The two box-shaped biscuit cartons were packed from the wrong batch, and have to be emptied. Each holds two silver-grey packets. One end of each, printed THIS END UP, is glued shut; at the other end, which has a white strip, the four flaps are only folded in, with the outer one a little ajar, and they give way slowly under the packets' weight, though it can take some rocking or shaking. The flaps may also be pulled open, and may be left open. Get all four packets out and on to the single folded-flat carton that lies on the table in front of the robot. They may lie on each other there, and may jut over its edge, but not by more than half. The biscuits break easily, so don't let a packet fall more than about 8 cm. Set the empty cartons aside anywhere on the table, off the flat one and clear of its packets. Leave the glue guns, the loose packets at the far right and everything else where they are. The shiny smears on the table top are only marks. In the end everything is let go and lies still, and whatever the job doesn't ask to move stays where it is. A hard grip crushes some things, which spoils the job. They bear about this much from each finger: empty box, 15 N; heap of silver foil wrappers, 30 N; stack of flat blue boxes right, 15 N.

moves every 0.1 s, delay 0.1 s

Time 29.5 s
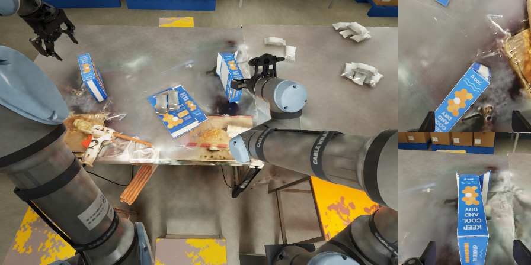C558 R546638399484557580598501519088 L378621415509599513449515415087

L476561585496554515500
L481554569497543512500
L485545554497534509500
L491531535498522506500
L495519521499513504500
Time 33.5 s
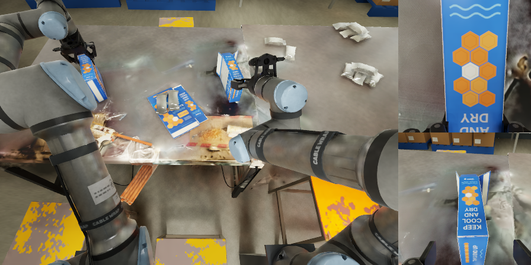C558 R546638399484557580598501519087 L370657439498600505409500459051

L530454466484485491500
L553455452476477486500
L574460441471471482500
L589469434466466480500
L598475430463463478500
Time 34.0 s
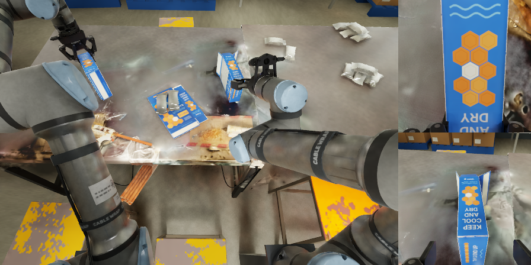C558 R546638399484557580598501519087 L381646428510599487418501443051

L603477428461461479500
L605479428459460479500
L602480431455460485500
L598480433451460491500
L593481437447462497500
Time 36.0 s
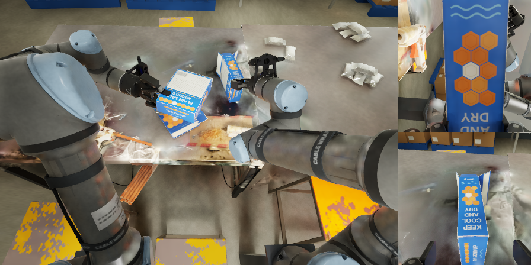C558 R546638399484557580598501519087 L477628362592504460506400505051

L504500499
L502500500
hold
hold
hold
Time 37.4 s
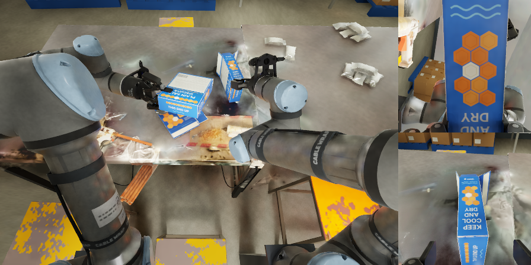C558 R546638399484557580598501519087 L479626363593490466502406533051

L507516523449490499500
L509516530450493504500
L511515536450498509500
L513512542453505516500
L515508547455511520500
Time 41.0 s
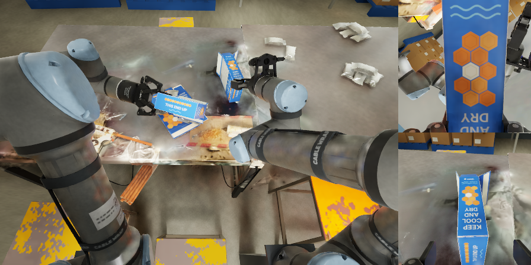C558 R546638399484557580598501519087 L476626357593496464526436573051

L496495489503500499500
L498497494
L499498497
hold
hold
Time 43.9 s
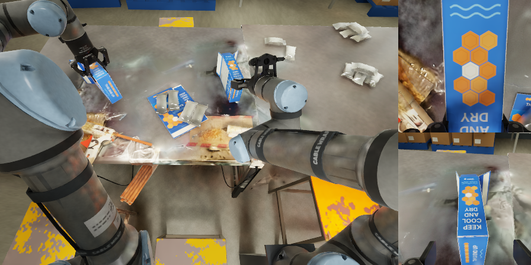C558 R546638399484557580598501519087 L399645404508600494575498566051

L491545507501499506500
L497532503
L499521501
L500513500
L501507500
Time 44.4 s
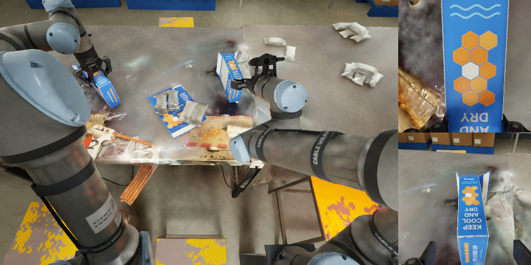C558 R546638399484557580598501519087 L397655406503600495575501567051

L501504499
L501502500
hold
hold
hold
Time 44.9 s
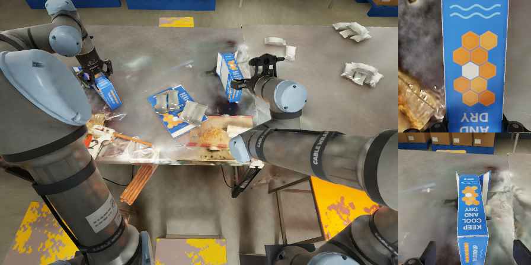C558 R546638399484557580598501519087 L397657406503600495575501567051

L500498500
L500498500
L500498500
L500498500
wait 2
L500498500500500500536
L500498500500500500536
L499492500500500500536
L499486501500500500536
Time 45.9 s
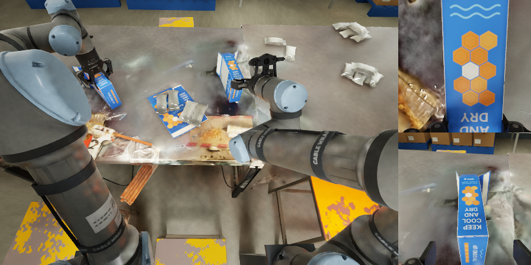C558 R546638399484557580598501519087 L397656406503600495575501566055

L499467501500500500528
L498449502500500500512
L498435502
L498425503
L498433502
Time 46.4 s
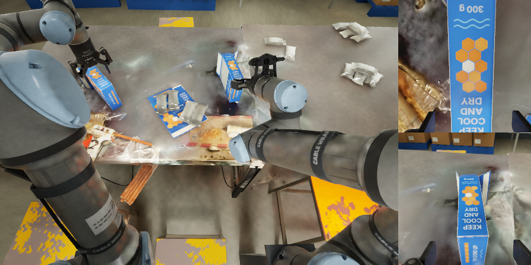C558 R546638399484557580598501519087 L397645406503600495575501566087

L498444502
L499463501
L499478500
L499489500
L499495500
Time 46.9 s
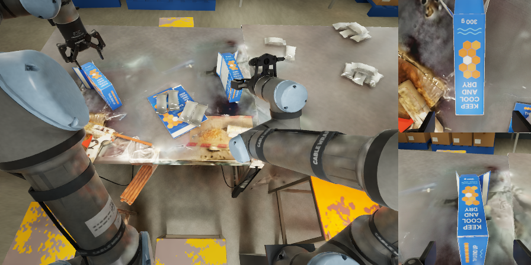C558 R546638399484557580598501519087 L397629407503600495575501566087

L499498500
hold
hold
hold
hold
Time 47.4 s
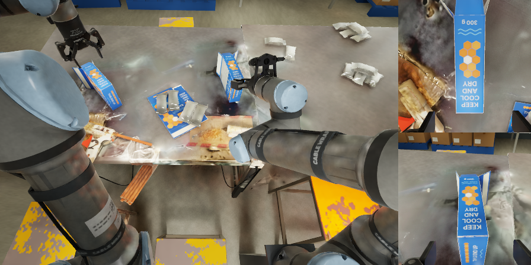C558 R546638399484557580598501519087 L397628407503600495575501566087

hold
hold
hold
hold
hold
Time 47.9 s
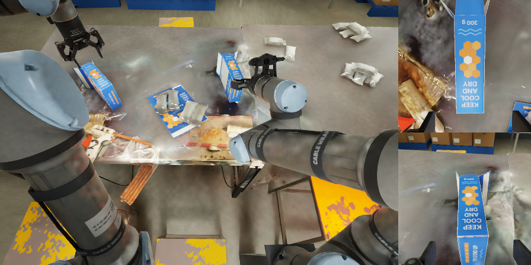C558 R546638399484557580598501519087 L396628407503600495575501566087

hold
hold
hold
hold
hold
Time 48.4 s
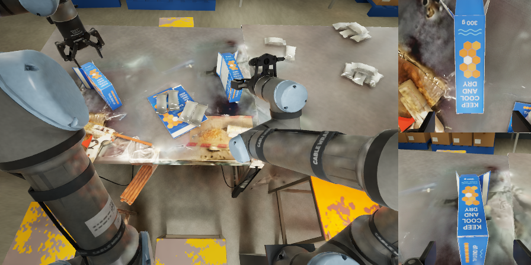C558 R546638399484557580598501519087 L396628407503600495575501566087

done
